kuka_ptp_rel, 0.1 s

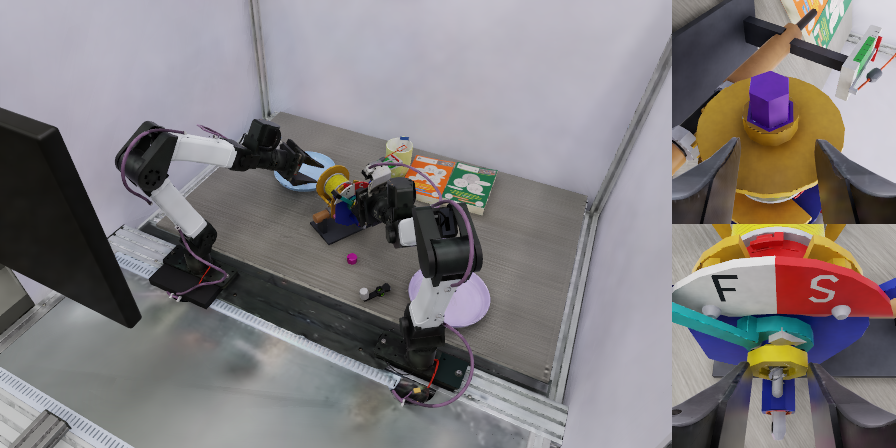R joints 36 79 30 33 -23 -6, 276 -25 144, 49 84 -25, 86 -50 0, 32. L joints -16 70 36 3 11 -83, 331 137 164, 75 -43 -50, 44 -25 86, 39. Camera -623 -412 1006, 65 33 -69, 45 -89 0

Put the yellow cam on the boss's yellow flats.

R: PTP_REL {A1 0.09, A2 0.16, A3 0.11, A4 0.06, A5 0.08, A6 0.02}
R: GRIP(0.0)
L: GRIP(39.4)
